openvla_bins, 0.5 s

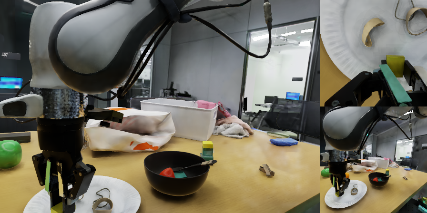R -179 182 375, -5 99 13, 89 10 -44, 26. Camera 279, 6 -99 -13

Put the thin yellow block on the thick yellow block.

175 78 165 126 177 133 0
